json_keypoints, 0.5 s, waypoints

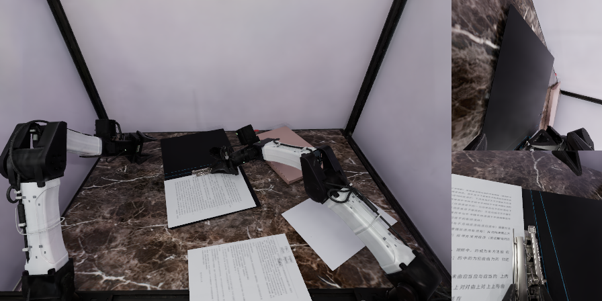R 469 67 19, -6 90 -44, 96 18 23, 20. L 541 314 76, 60 -65 -47, 33 -34 88, 70. Camera -185 2 657, 77 1 -64, 0 -100 -2
{"right": {"points": [476.7, -40.7, 71.2, 449.7, 63.4, 14.2, 488.3, 70.7, 23.7]}, "left": {"points": [469.3, 392.6, 132.3, 555.6, 299.4, 115.7, 526.3, 329.5, 36.5]}}

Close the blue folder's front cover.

{"right": {"points": [466.3, -45.7, 91.7, 441.5, 58.6, 36.8, 460.4, 63.5, 41.2]}, "left": {"points": [469.4, 391.5, 132.1, 555.6, 298.2, 115.8, 527.1, 328.8, 36.4]}}
